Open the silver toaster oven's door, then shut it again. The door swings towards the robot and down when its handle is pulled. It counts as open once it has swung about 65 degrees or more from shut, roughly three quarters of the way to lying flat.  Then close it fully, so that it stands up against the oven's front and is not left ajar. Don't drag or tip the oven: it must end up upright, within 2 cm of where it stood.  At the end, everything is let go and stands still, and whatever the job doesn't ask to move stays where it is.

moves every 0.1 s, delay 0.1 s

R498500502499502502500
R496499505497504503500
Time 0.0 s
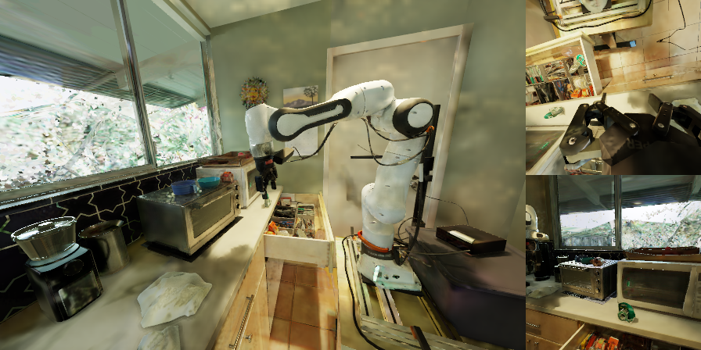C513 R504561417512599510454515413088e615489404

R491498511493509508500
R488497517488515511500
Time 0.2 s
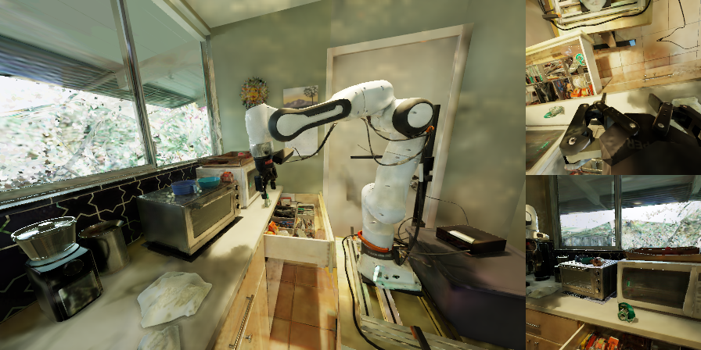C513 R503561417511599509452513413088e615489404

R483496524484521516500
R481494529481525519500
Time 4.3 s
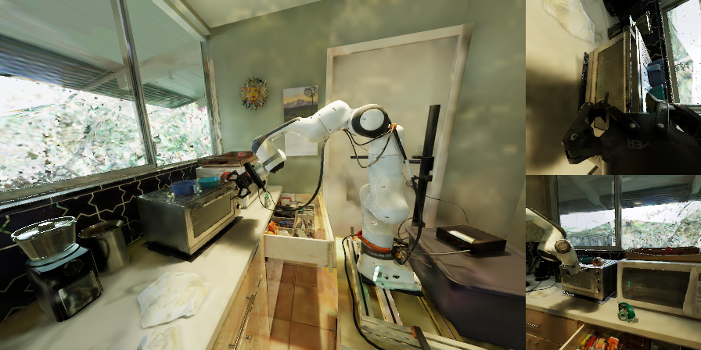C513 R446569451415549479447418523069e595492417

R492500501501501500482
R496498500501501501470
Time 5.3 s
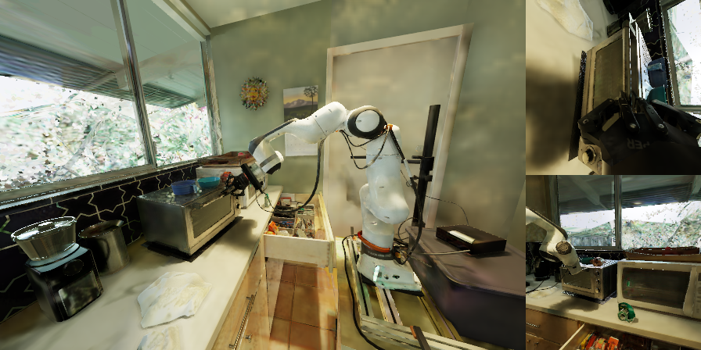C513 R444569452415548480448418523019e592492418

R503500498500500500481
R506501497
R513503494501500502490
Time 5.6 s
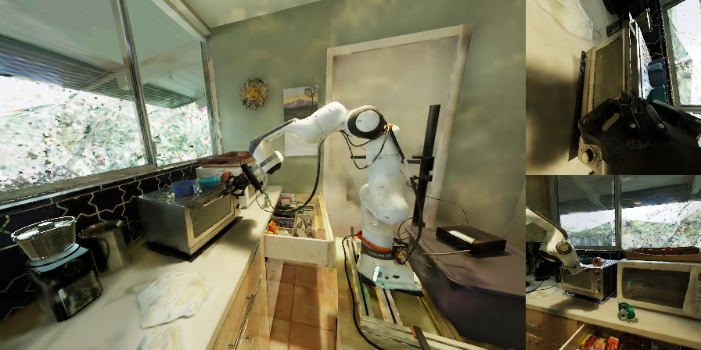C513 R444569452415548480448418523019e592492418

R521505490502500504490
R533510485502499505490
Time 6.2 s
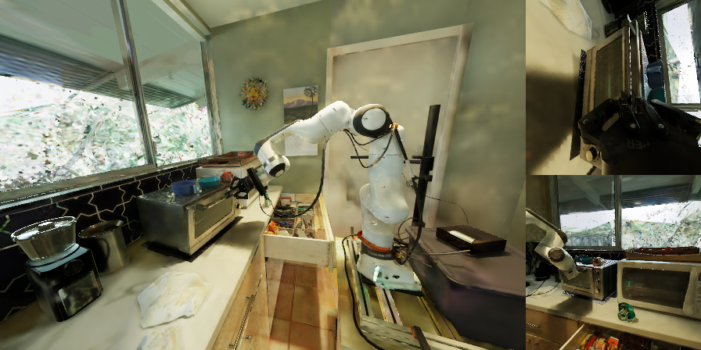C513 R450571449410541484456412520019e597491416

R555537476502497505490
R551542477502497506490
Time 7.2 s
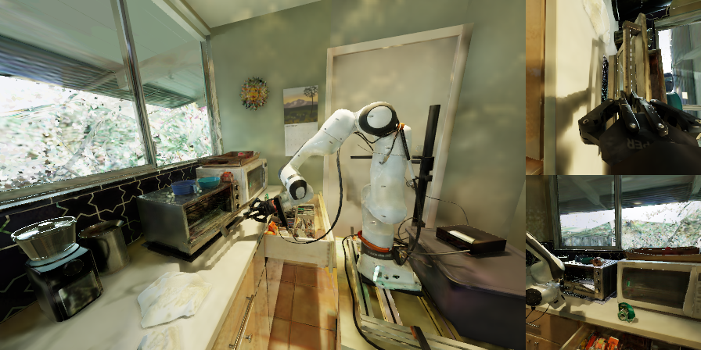C513 R473597439404524485474404511019e600490417

R509547497502499505490
R505536498501500503490
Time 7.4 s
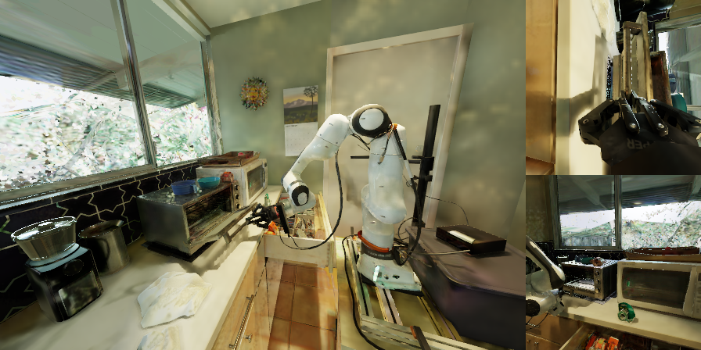C513 R474602439404522485476403510019e597491418

R502526499
R501515500
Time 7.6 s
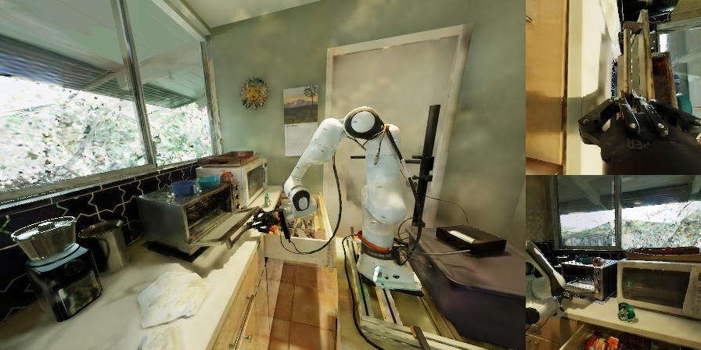C513 R474609438403521485477403508019e591493420

R501507500
R501503500
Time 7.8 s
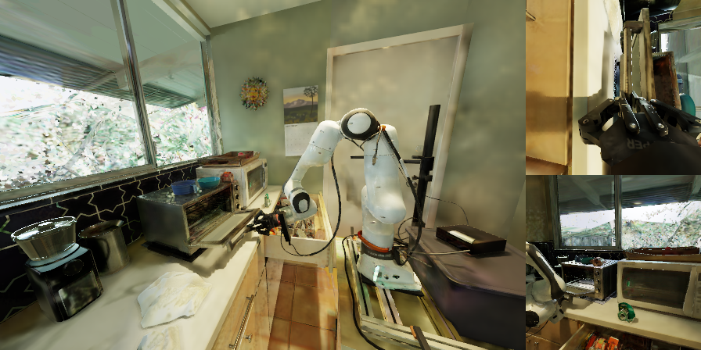C513 R475610438403521485478403508019e590493421

R501502500
R501502500
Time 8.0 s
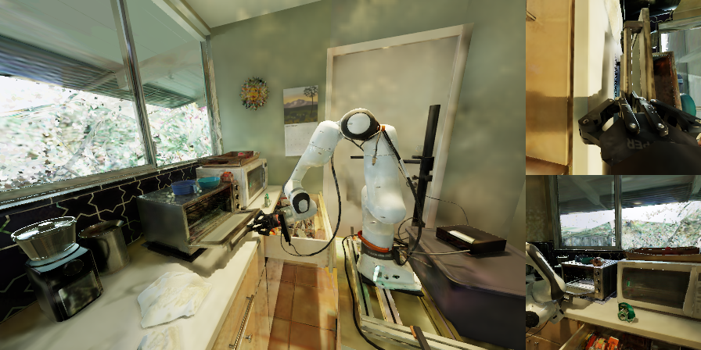C513 R475610438403521485478403508019e590493421

R501502500
hold
hold
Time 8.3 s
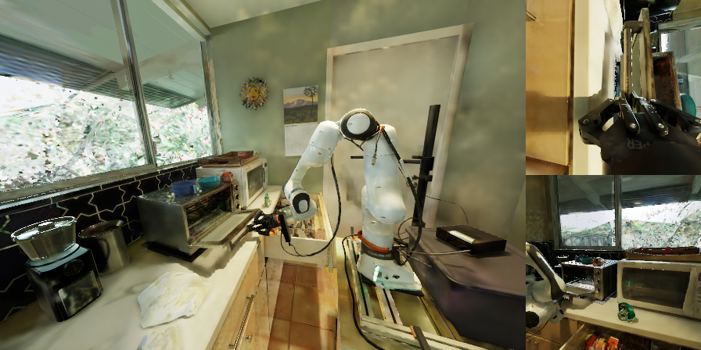C513 R475610438403521485478403508019e590493421

hold
hold
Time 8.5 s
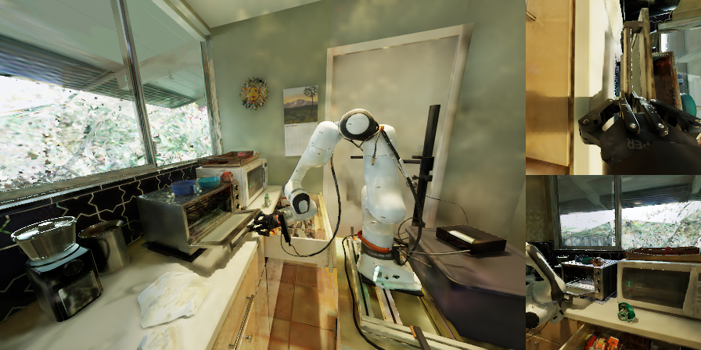C513 R475610438403521485478403509019e589494421

hold
hold
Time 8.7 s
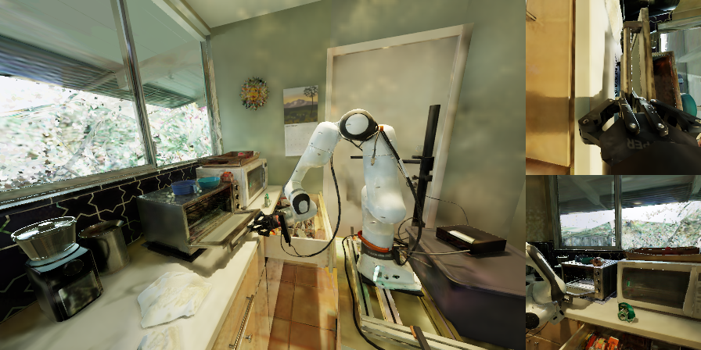C513 R475611438403520485478403509019e589494421

hold
R501495500
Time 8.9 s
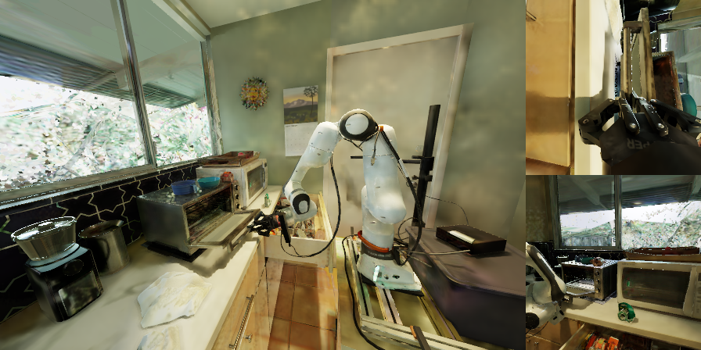C513 R475611438403520485478403509019e589494421

R501492500
R501483500498500498490
R501474500498500497490
R499461501497500494490
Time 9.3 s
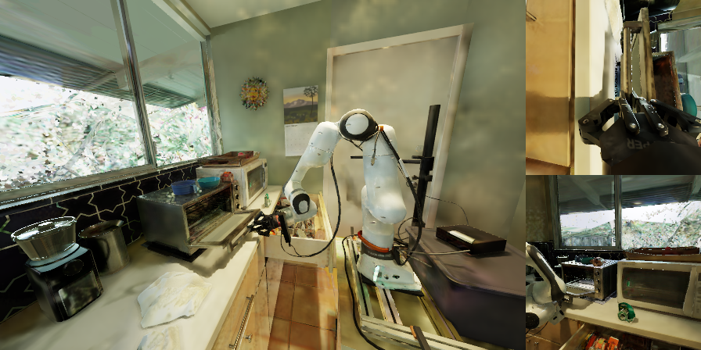C513 R475610438403521485478403509019e589494421

R498450502496499493490
R493441503496499493490
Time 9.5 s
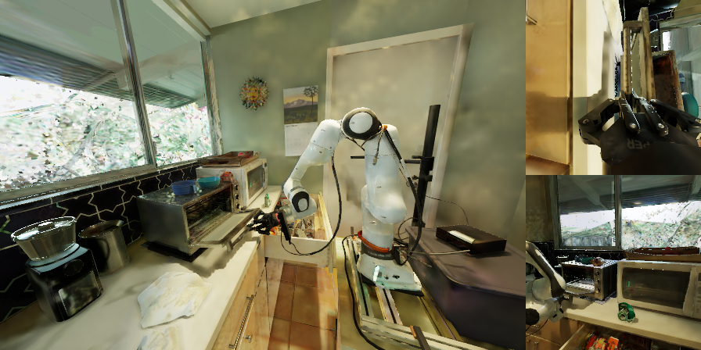C513 R474608438404525485474404511019e592492420

R489434505497500495490
R484433508498500495490
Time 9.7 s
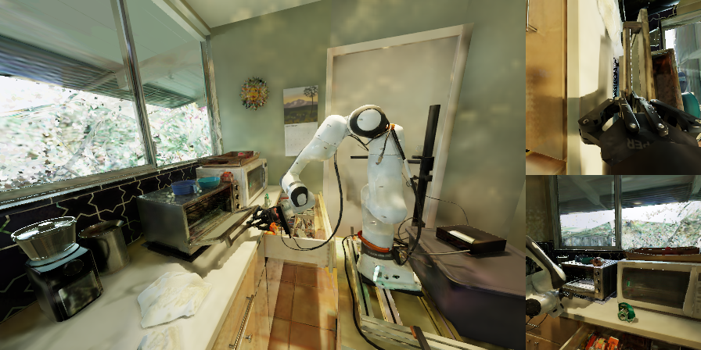C513 R474603439406529483469406514019e597491418

R479434509498500495490
R475439511498500495490
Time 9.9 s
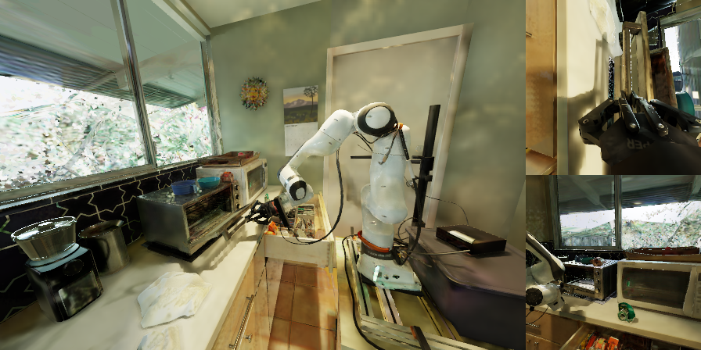C513 R472596439407532483466407516019e602490416

R471443513499500494490
R468449514499500494490
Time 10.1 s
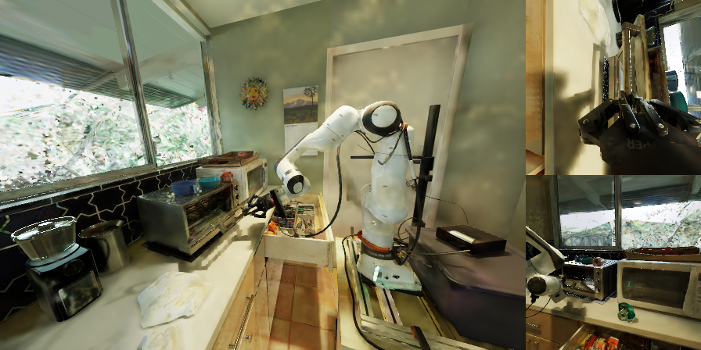C513 R469589441408534482463409517019e605489415

R465453515499501493490
R462458517499501493490
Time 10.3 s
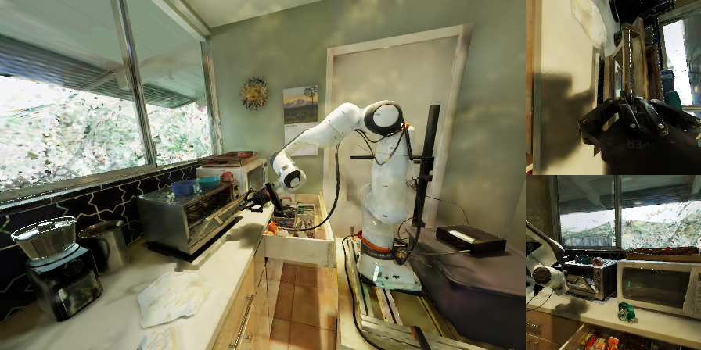C513 R465583442409537481459411519018e605489414

R460462518498501493490
R457468519498501493490
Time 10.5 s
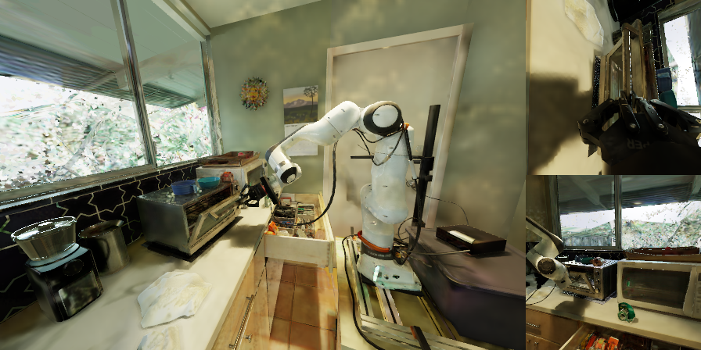C513 R460576445411541480455413520018e603490415

R456473519499501493490
R459479518500501494490
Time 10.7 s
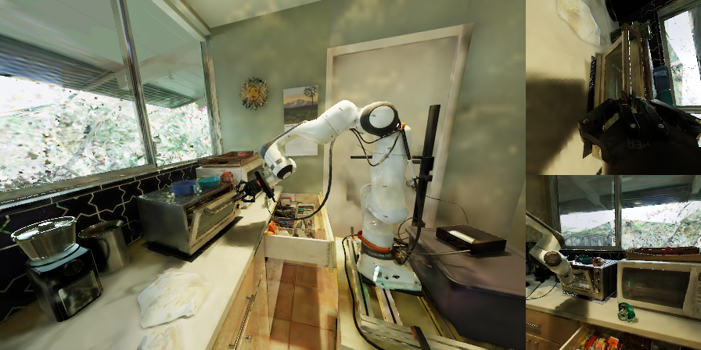C513 R456573446412543479452415522018e601490415

R462485517500501495490
R469490513500501496490
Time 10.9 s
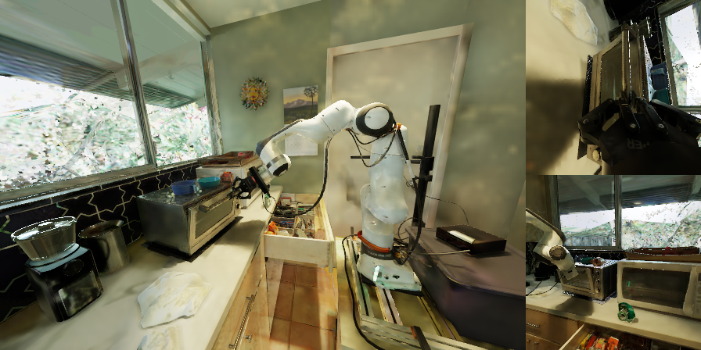C513 R450570449414546478450417523018e597491416

R476494510501501497490
R484498507
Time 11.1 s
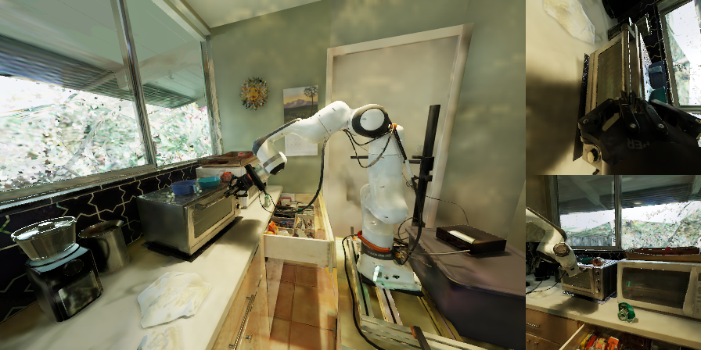C513 R448569450414547478449417524018e595491417

R489500505
R493501503
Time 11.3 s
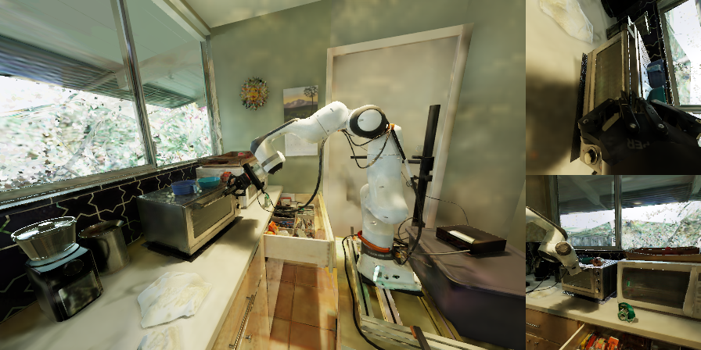C513 R446568451415547478449418524018e594492417

R494501503
R495501502
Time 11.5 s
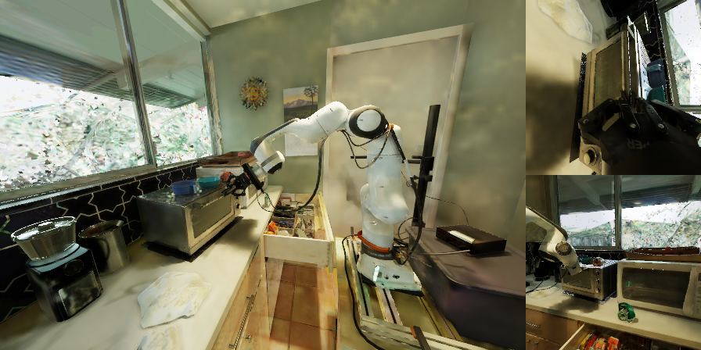C513 R445568451414547478449418524018e594492417

R495502502
R496502502
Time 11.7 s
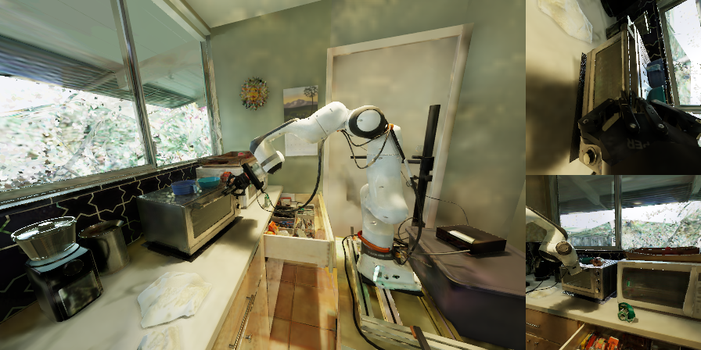C513 R445568451415547478448418524018e593492417

R497502501
R497502501
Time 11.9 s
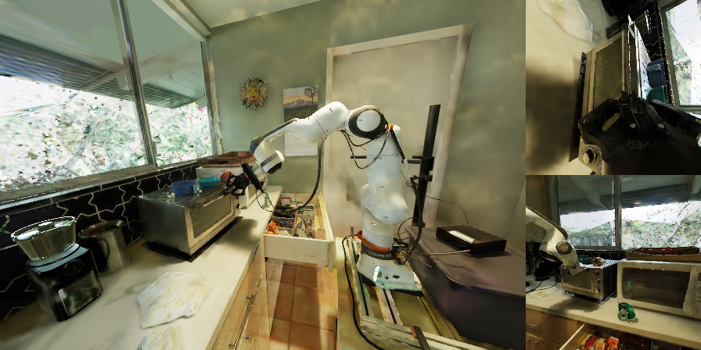C513 R445568451415548479448418523018e593492417

R497502501
R497502501
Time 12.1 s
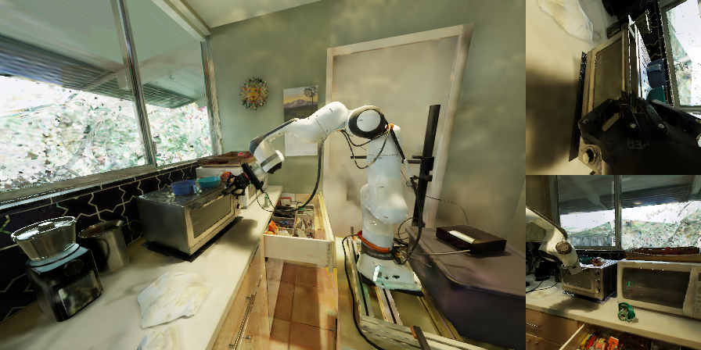C513 R445568451415548479448418523018e593492417

R497502501
R497502501
R497502501
R497502501
R497502501
R497502501501500499540
R497502501501500499540
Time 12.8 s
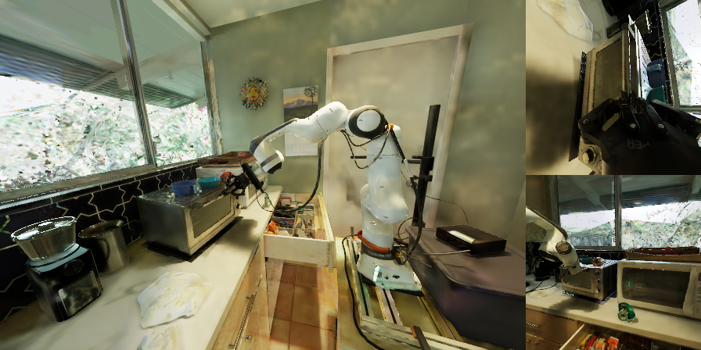C513 R445568451415548479448418523018e593492417

R502499503501500499540
R507494504500501500540
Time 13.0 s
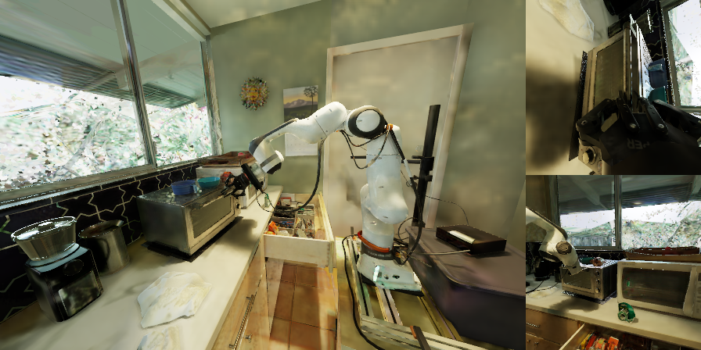C513 R445569451415549479447418522031e593492418

R522482507499501501540
R536473508499501501540
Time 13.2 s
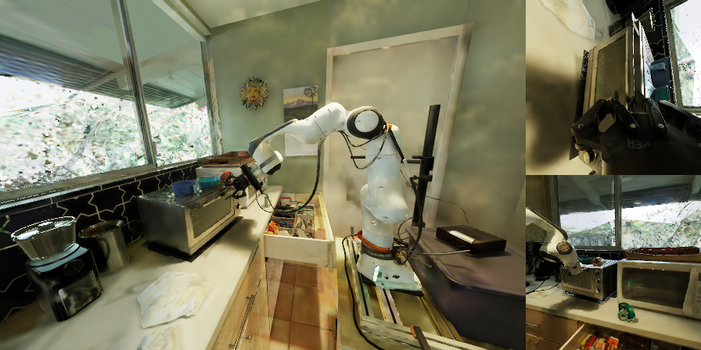C513 R445570452416550479446418522048e592492418

R551465508499500501536
R564460506498500501527
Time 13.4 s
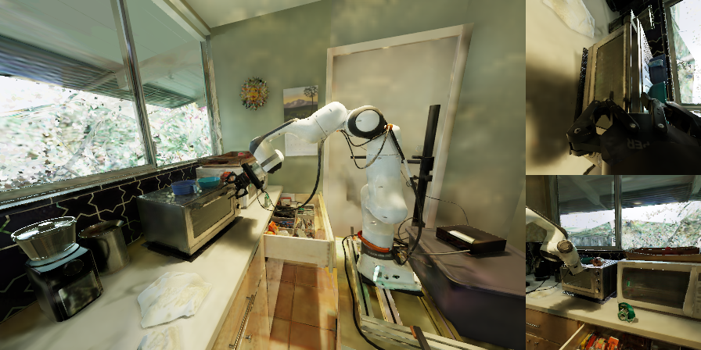C513 R447568455416550481446418522065e594492418

R561464501497499502518
R555471495497498502510
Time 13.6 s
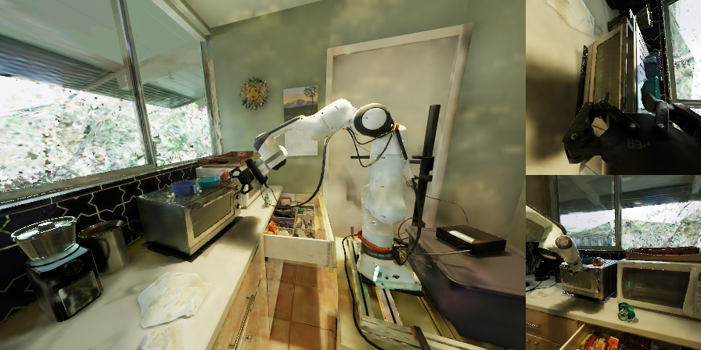C513 R453563458415550483447418522082e600490416

R541482490497497501500
R529491488497497501500
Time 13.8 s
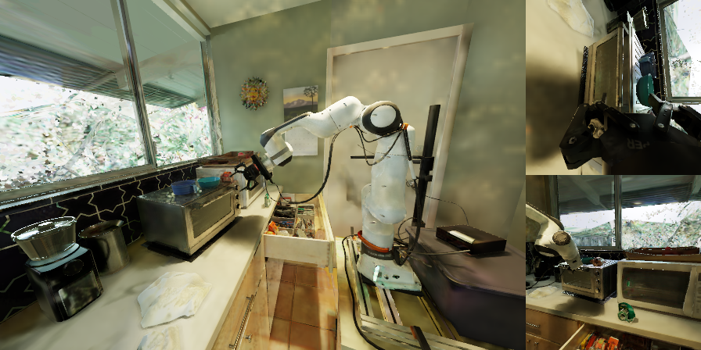C513 R458559460415550483448418522088e606489415

R521495488496497501500
R517497490496497501500
